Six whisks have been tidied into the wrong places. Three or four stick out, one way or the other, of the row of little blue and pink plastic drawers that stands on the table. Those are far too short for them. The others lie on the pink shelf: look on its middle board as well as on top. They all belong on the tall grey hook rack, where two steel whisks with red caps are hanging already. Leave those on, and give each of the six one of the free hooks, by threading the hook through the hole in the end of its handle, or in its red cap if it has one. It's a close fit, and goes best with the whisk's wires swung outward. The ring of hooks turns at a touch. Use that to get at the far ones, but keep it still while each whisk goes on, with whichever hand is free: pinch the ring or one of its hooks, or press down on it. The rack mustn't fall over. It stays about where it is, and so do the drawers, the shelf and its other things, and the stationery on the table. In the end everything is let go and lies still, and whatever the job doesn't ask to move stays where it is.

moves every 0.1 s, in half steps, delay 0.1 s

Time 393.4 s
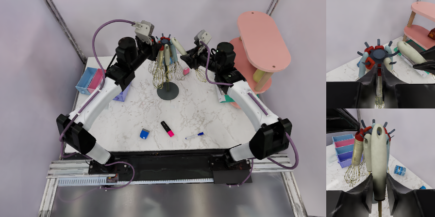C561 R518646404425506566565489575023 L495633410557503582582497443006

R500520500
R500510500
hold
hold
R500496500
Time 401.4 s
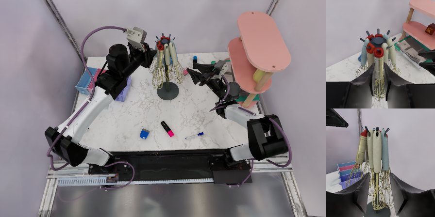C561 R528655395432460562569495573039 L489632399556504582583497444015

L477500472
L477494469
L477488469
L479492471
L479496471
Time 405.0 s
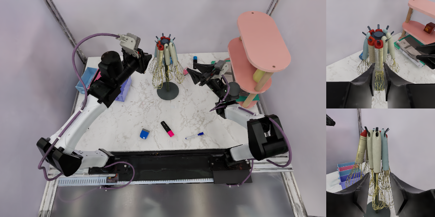C561 R528655395432460562569496572039 L484632393556502583583497444015

done
